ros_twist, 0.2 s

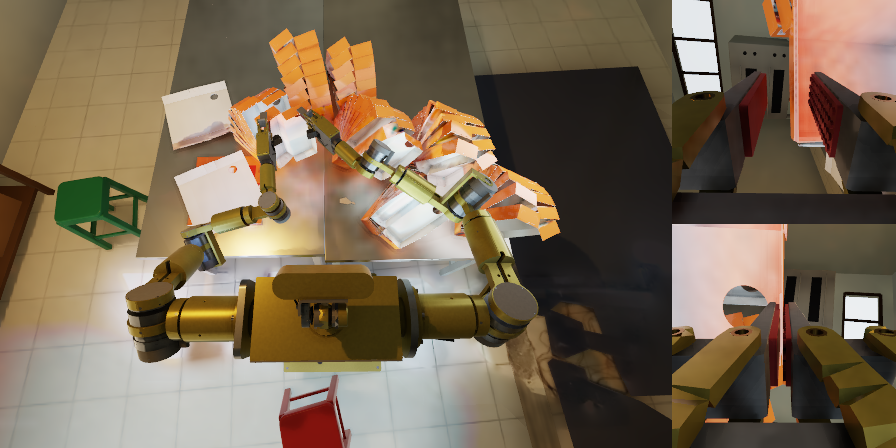R 701 96 360, 78 61 -17, 12 12 99, 2. L 671 226 357, 98 13 -17, -16 -9 -98, 28. Camera -14 -15 1218, 32 -1 -95, -1 -100 0

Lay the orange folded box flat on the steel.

right_twist: {linear: {x: 0.000, y: 0.000, z: 0.000}, angular: {x: 0.00, y: 0.00, z: 0.00}}
right_gripper: {position: 0.000}
left_twist: {linear: {x: 0.000, y: 0.000, z: 0.000}, angular: {x: 0.00, y: 0.00, z: 0.00}}
left_gripper: {position: 0.001}
